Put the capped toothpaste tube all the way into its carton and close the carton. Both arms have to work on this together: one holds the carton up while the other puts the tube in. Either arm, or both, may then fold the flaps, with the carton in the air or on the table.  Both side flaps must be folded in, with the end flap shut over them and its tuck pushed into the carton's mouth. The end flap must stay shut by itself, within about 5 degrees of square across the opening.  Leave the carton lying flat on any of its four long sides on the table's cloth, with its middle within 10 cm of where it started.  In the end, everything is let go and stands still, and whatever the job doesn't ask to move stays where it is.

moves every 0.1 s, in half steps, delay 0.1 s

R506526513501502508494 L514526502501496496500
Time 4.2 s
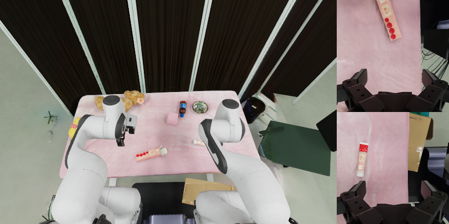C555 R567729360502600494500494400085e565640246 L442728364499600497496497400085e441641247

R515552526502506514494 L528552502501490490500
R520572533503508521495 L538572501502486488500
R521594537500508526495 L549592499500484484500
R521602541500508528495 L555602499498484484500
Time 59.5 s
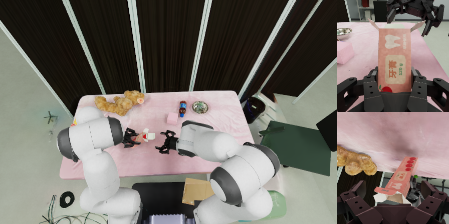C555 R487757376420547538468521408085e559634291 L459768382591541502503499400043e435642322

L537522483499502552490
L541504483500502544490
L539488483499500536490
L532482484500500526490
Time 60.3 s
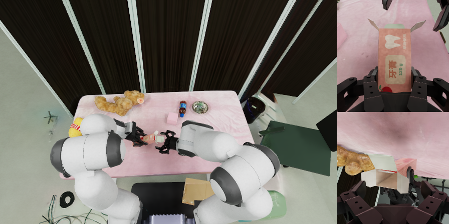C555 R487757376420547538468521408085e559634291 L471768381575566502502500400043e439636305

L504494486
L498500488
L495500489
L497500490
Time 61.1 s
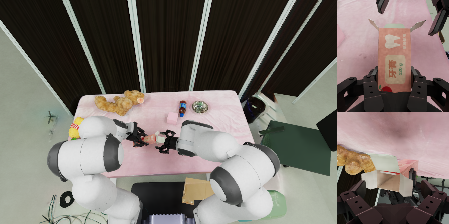C555 R487757377420547538468521408085e559634291 L471767380574567501502500400043e438635302

hold
hold
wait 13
R515490496498498500493
R531480494498496500493
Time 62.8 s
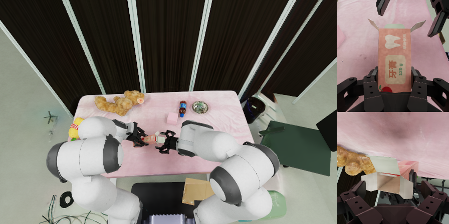C555 R487757377420547538469521407084e559634292 L471767380574567502503500400043e438635302

R546470492496494501486
R554458491497494504492
R543458496491484505469
R529464496487476504476
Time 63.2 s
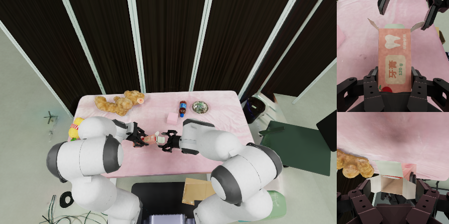C555 R493756377419550531475518405069e560634291 L471767380574567502502500400043e438635302

R514474504481470503460
R502482514479466503470
R492492525477466503460
R487506535478464501468
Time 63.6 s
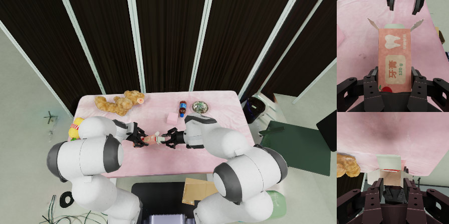C555 R495752377415551510493508401022e561634293 L471768379574567501502499400043e438635302

R479518531483476504478
R474526525489486505493
R472526514495494507500
R475520505497496506500
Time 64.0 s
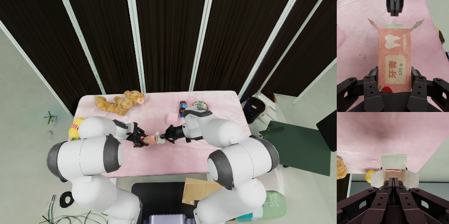C555 R492756381414551497503499400002e559636303 L471768379574567501502499400043e438635302

R477508503501498506500
R475502503505500507499
R473498504507500509499
R471498504507500509499
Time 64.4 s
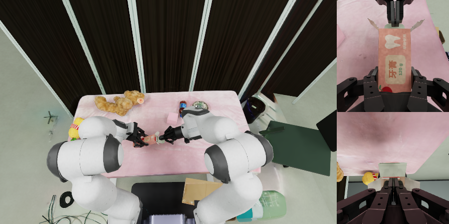C555 R491758380414550495505498400002e558637306 L471767380574567501502499400043e438635302

R475498507507502509499
R479496509507504509499
R480494511507504509499
R482492512507504507499
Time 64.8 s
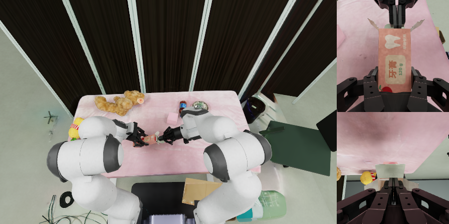C555 R490759379413549494506498400002e557638307 L471767380574567501502499400043e438635302

R482492512505504507499
R484490512505504507499
R487492508505504505499
R491496505
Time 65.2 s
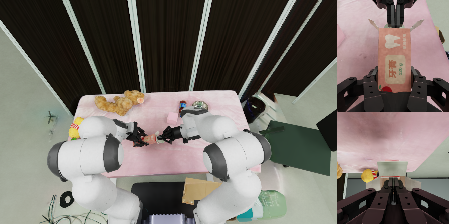C555 R488757381412547496504500400002e557638307 L471768380574567501502499400043e438635302

R496498501
hold
R504502501
R506502501
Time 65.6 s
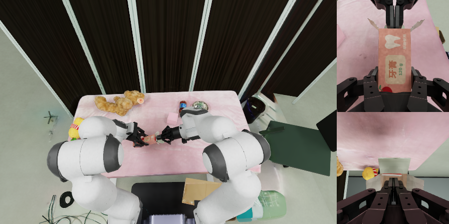C555 R487757381411546497504501400002e557638307 L471768380574567501502499400043e438635302

R504502501
hold
hold
hold
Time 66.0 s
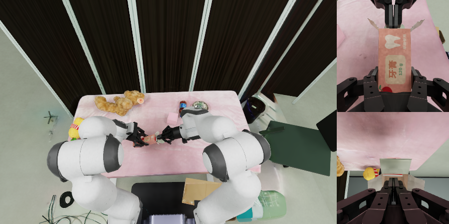C555 R488757381412547497504501400002e557638307 L471768380574567501502499400043e438635302

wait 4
R498502498
R494504497
R492506497
R490506499
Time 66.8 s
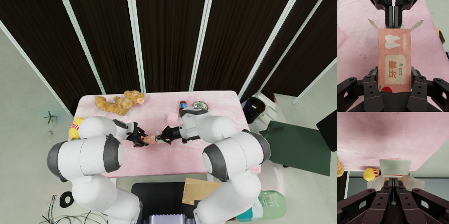C555 R487758381412547497504501400002e557638307 L471767380574567501502499400043e438635302

R488506498
R488506500
R490504501
R492502503
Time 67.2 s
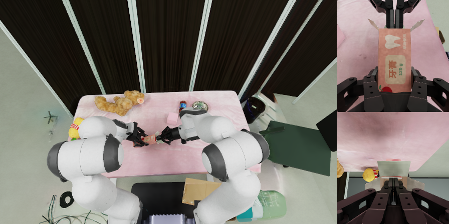C555 R486758380412547497503501400002e556638308 L471768380574567501502499400043e438635302

R494502503
R494502503
R494502503
R494502503
R494502503
R494502501
R495502503
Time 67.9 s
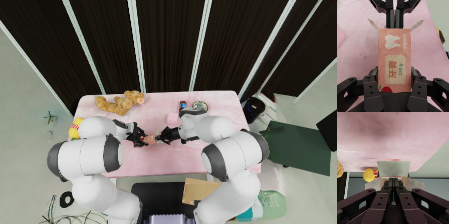C555 R486759380412547497503501400002e556638308 L470768380574567501502499400043e438635303

R495500503
R497500504 L504498501
L504498501
hold
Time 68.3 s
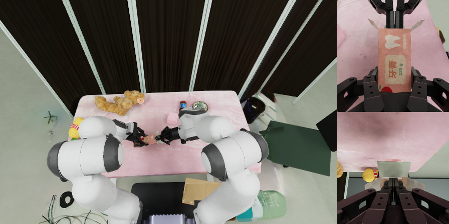C555 R486759381412547497504501400002e556638308 L470768380574567502503500400043e438635303

hold
hold
L504500499
hold
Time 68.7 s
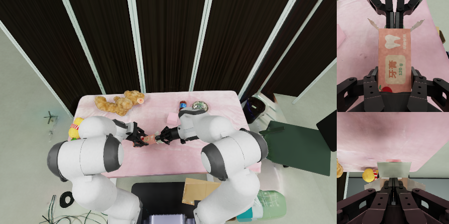C555 R485759381412547497504501400002e556638308 L471768380574567501502500400043e438635303

R500496500
R500494500
R498492500
R496490499
R494488499
R494486499
R492490499
R492492499
R492496499
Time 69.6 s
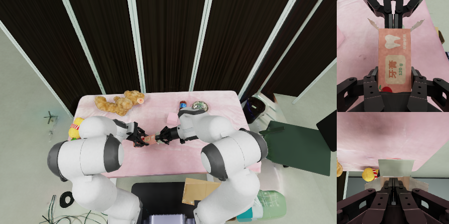C555 R484758381412547497504501400002e555638308 L472767380574567501501499400043e438635303

R494500499 L496500501
R494502499499502496499 L494500501
R496504499 L494500501
R498504500 L494500501
